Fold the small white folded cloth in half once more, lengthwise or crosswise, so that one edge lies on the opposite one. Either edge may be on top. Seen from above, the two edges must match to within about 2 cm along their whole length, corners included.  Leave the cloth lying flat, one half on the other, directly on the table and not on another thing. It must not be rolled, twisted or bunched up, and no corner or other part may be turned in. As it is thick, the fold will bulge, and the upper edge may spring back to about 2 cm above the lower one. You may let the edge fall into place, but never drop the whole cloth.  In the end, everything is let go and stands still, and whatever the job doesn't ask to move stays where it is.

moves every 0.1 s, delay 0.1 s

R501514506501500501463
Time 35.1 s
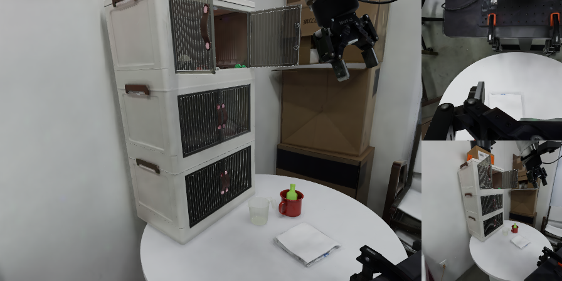C517 R573511376535592481415523452087e612419291

R502527513501500503463
R504539519502499504464
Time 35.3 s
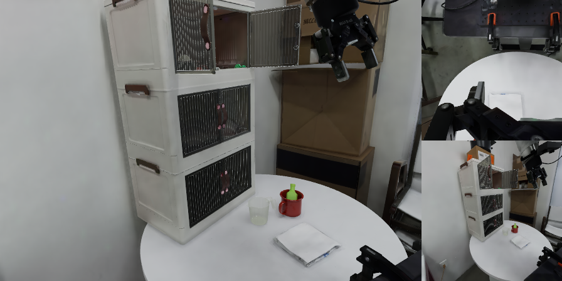C517 R573512376535592481415522452079e612419292

R505534516501500503479
R506535517501499503495
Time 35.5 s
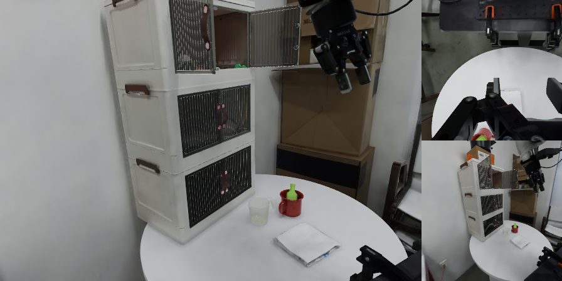C517 R572516378533593482415521452056e612419293

R506535520501498503500
R506539523502498503500
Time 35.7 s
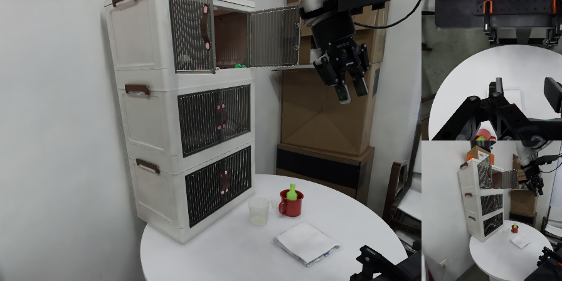C517 R573523380531593482414520453050e611419296

R506531518502498502500
R507533519502498502500
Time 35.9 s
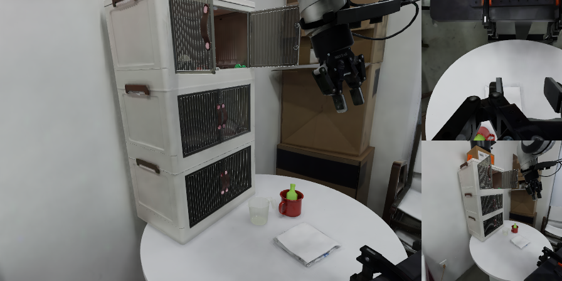C517 R573527382529594483414518453050e610418298

R506535521502497502500
R507539523503497503500
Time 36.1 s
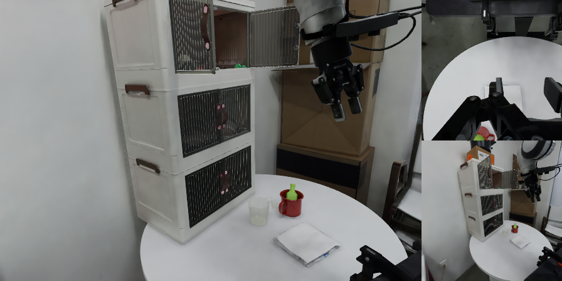C517 R574533385528595484413517453050e608418302

R507531518502497502500
R507533519502498502500
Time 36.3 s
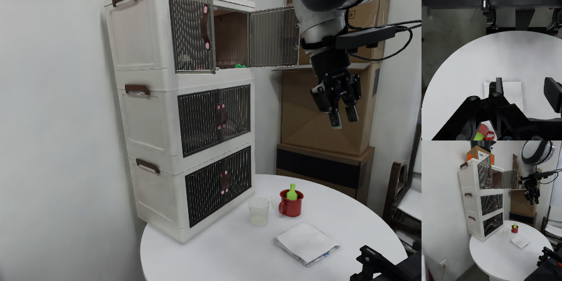C517 R574539388526595485413516453050e607418305

R507535521502498503500
R507540523503497503500
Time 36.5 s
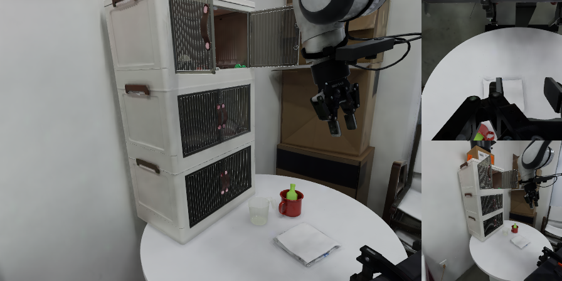C517 R575544390525596486413515453050e606418309

R507532518502497502500
R507534518501497502500
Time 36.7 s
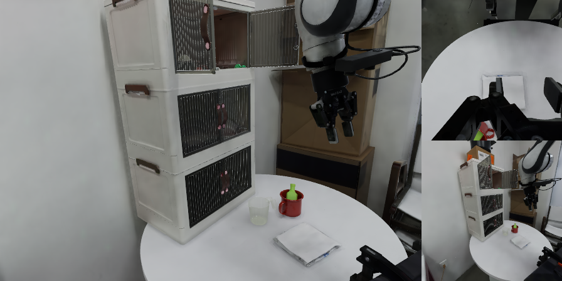C517 R575549393523596487413514453050e605419313

R506535520502497502500
R506540524503497503500
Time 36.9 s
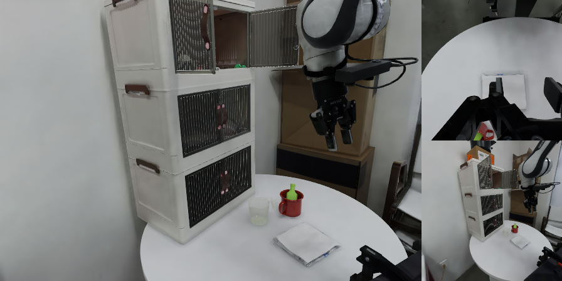C517 R576554395522597487413513453050e604419317

R506532519502498502500
R507534519502498502500
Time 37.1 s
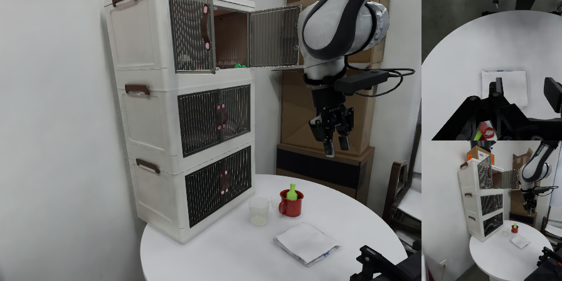C517 R576560398520597489413512452050e602420322

R506536521502498503500
R506539525503497503500
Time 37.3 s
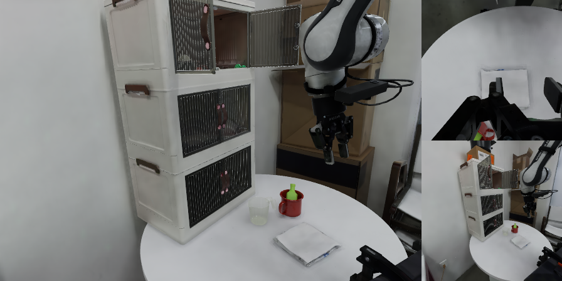C517 R577565399519598489413511453050e601421326

R505531521502497502500
R505533523502497502500
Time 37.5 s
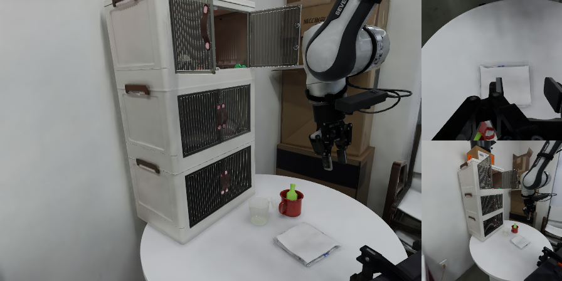C517 R578570402517598490413510453050e600423331

R504535525502497502500
R504540528502497503500
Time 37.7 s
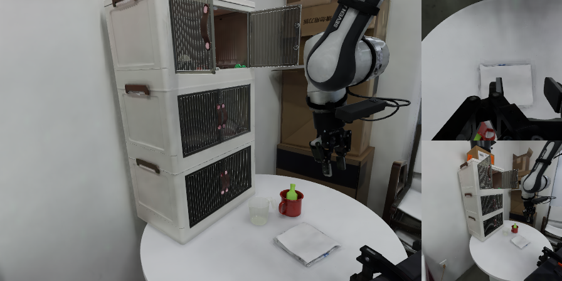C517 R578575404515598491413509452050e599425336

R505532523502498502500
R505535524502498502500
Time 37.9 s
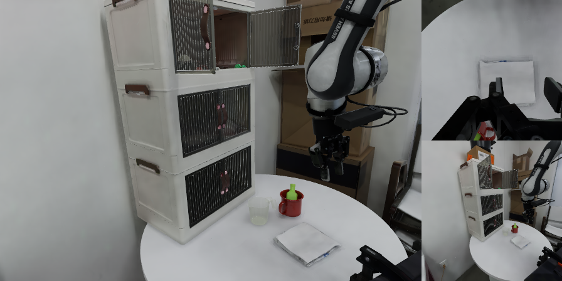C517 R578579406514599492413508452050e598427339

R505537526502498503500
R504541528503497503500
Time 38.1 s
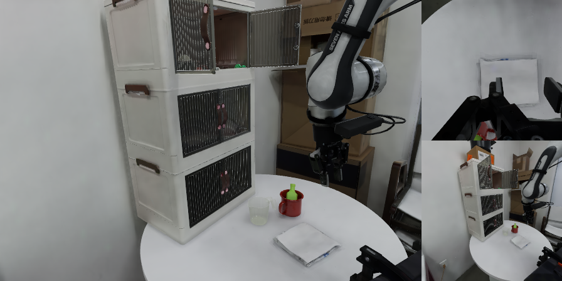C517 R579585409512599492413507452050e597430346

R504532523502497502500
R504535523502498503500
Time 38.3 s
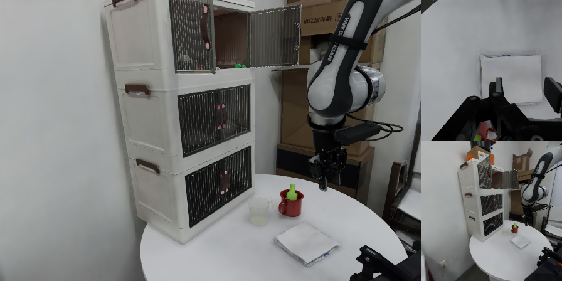C517 R580591411511599494413506452050e597433350

R503537525502498503500
R503541527503498504500
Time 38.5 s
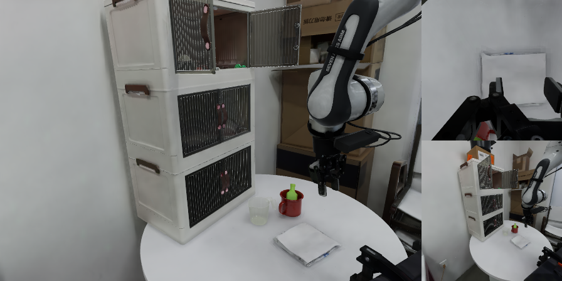C517 R581596414510599494413506451050e596437355

R502533523502498503500
R501536523502498503500
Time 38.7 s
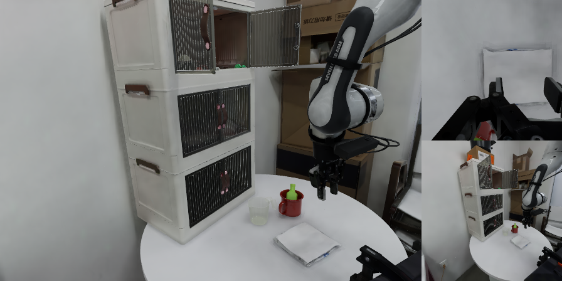C517 R582601417508600495413505451050e596441360

R500538524502498504500
R499539525503498504500
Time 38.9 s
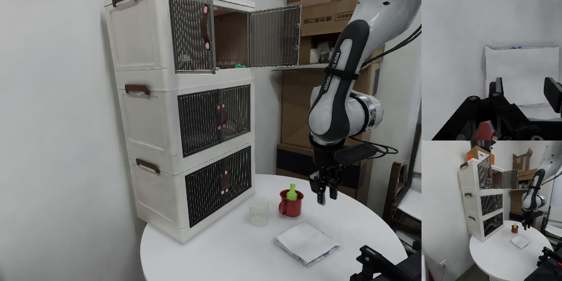C517 R582606419507600496413504451050e596445364

R499533521502498504500
R499530520502498504500
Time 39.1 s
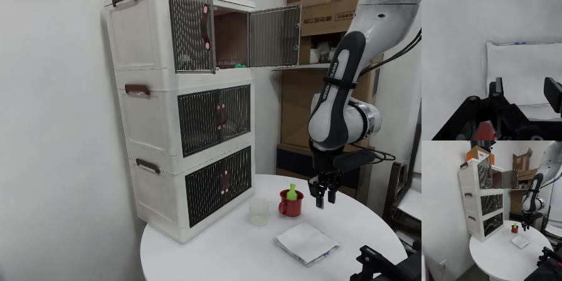C517 R583611422506600497413504450050e597450368

R498526518502498504500
R498522517502499503500
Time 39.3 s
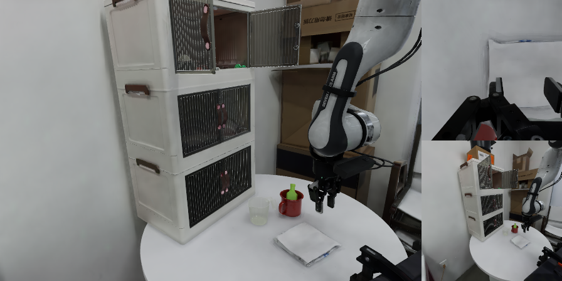C517 R583616423504600498413503450050e597454371

R498519516502499503500
R497516514501499503500
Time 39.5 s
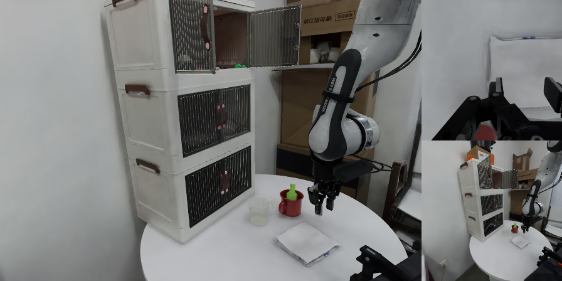C517 R584619425503600498413502450050e598457373

R496513512501499503500
R497511511501499502500
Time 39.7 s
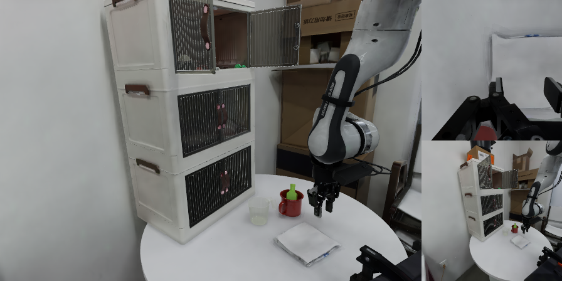C517 R584621426503600498413502450050e598459374

R497510510502499502500
R497510510502499502500
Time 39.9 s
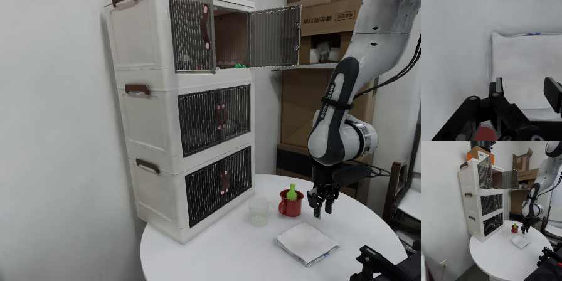C517 R584623427502600498413501450050e599461375

R498510510502498502500
R498507508
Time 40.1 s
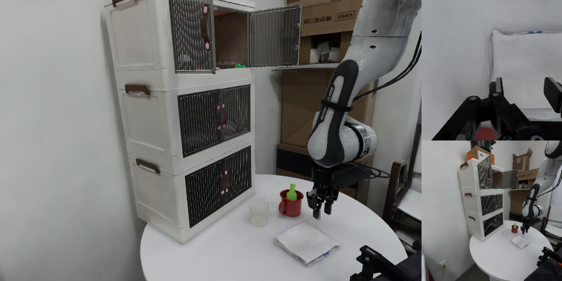C517 R584624428502600499413501450050e599462376

R498504507
R498502506
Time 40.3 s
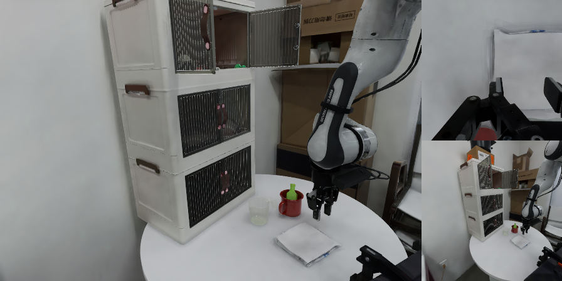C517 R584626428502600499414501450050e599463377

R497500506
R497500505
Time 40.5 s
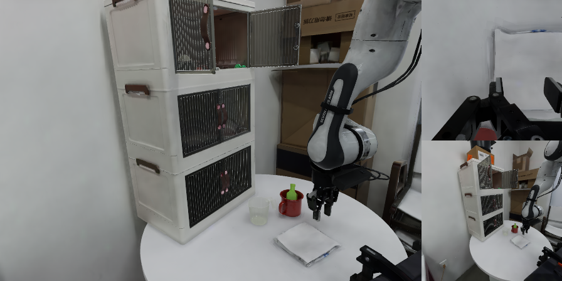C517 R584626429502600499414501449050e599463377

R498500504
R499501502
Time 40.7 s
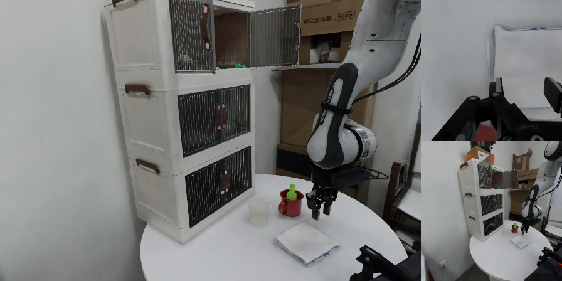C517 R583626429501600500414501449050e599463377

hold
hold
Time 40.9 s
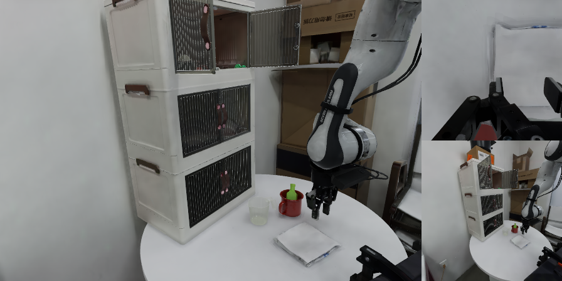C517 R583626430501600500414501449050e600464377

hold
hold
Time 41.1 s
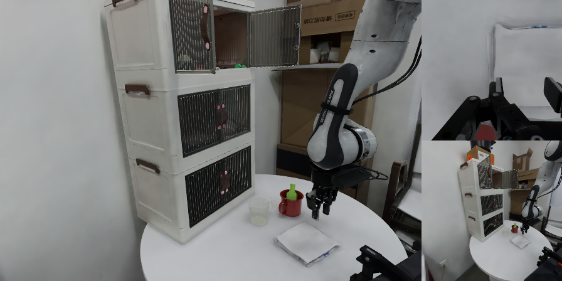C517 R583626430500600500414500449050e600464377

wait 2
R505511504
R511522509
R516531512
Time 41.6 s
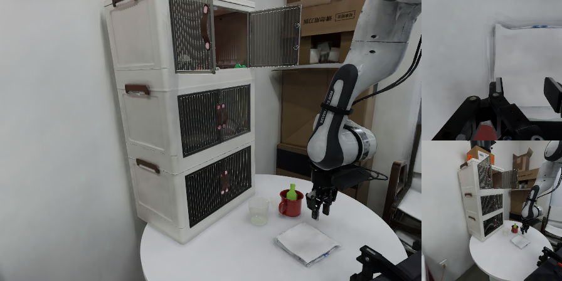C517 R583627430500600500414500449050e600465378

R518536514
R515532512
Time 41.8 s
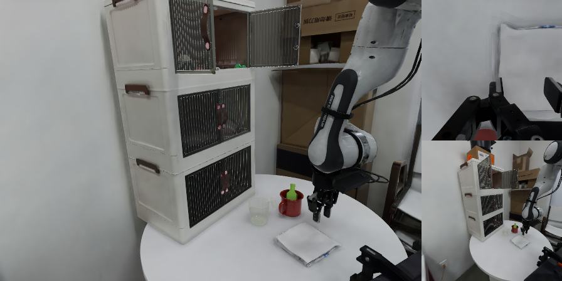C517 R586630431500600500414500449050e601468379

R510528510
R506523507
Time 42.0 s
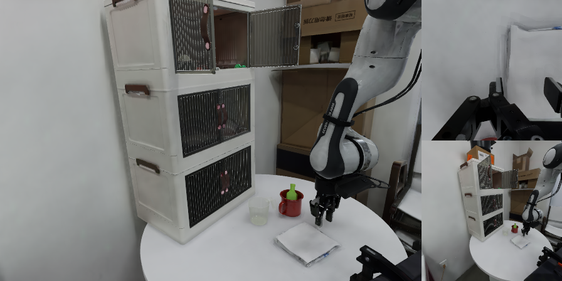C517 R588636433500600500414500449050e602473381

R503518505
R502512504
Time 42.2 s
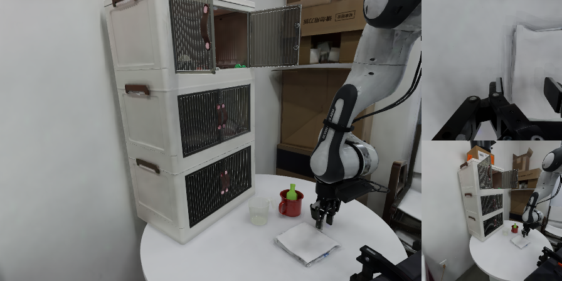C517 R589639433500600500414500449050e603476382

R503510503
R503508503
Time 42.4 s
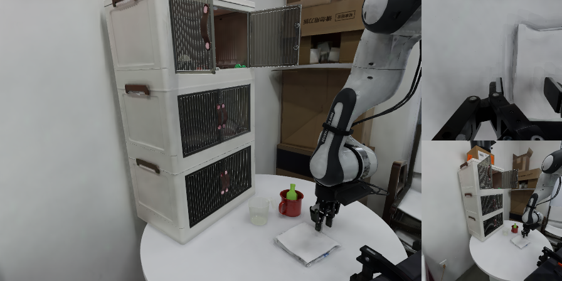C517 R589641434499600500414499449050e603478383

R504509503
R504510503
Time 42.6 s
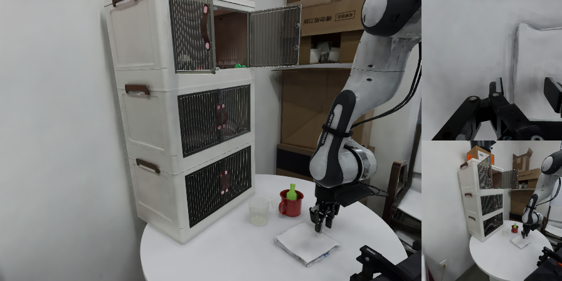C517 R588642434499600500414499449050e603479383

R505511502
R505510502
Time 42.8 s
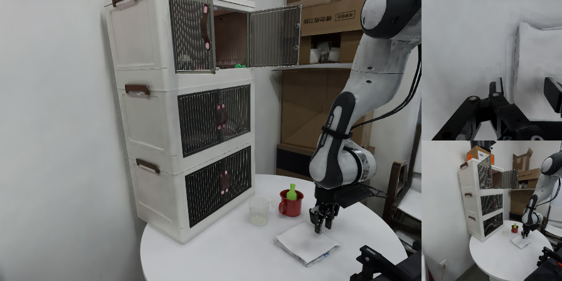C517 R588643434499600500414499449050e603480383

R505507502
R505503502
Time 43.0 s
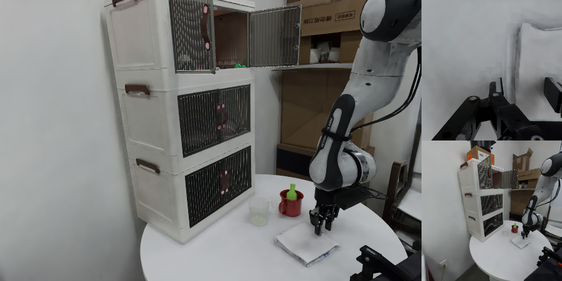C517 R589645434499600500414499449050e603481384

R504501502
R504500502
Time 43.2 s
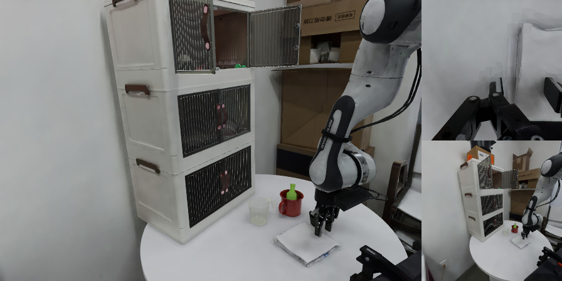C517 R589646434499600500414499449050e603482384

R504500501
R503500500
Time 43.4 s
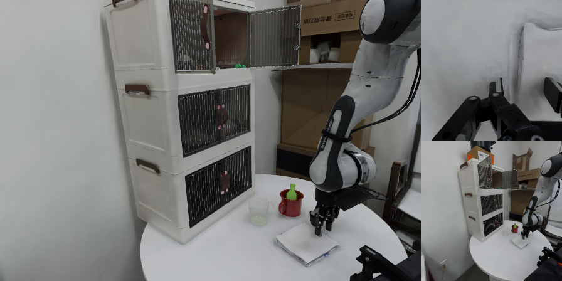C517 R589645434500600500414500449050e603482384

hold
hold
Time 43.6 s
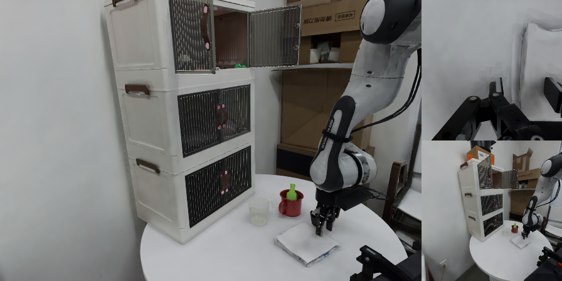C517 R590645435500600500414500449050e603482384

hold
hold
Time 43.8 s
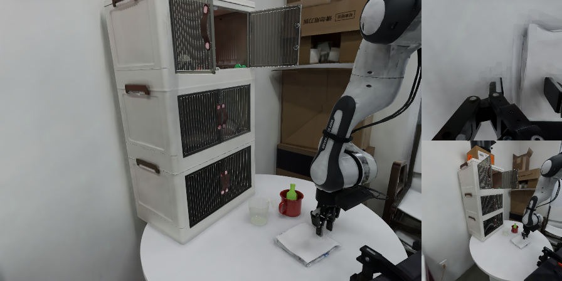C517 R590645435500600500414500449050e603482384

R499500500500501500460
R499500500500501500460
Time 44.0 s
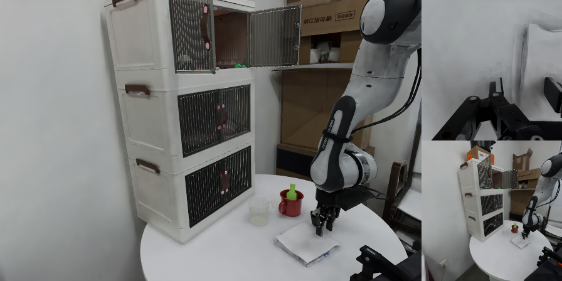C517 R590645435500600500414500448050e603482384

R499500500500501500460
R499500500500501500466
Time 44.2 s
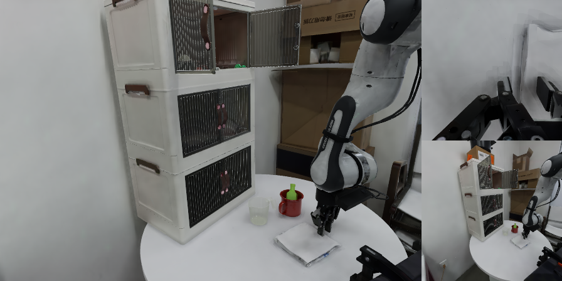C517 R590645435500600500414500448034e603482384

R499500500500501500482
R500500500500501500490
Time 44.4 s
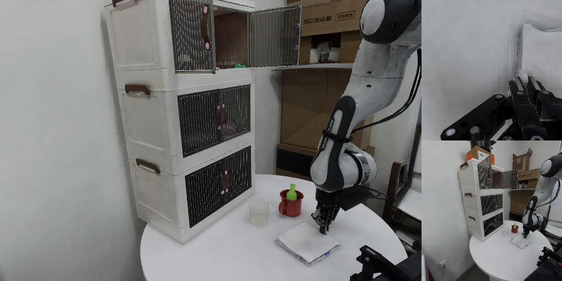C517 R590645435500600500414500448009e603482384

R500500500500501500492
R500500500500501500492
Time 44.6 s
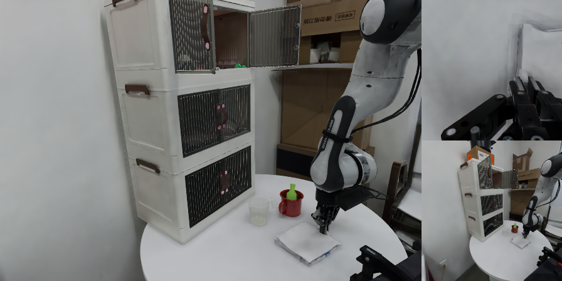C517 R590645435500600500414500448009e603482384

R500500500500501500492
hold
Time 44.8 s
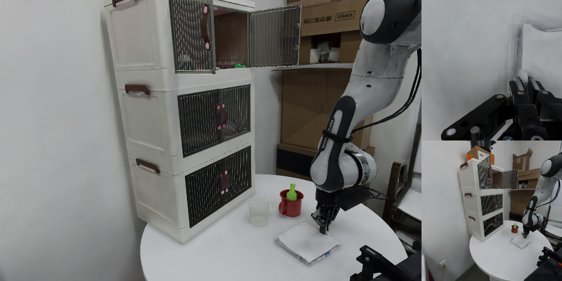C517 R590645435500600500414500449009e603482384

hold
hold
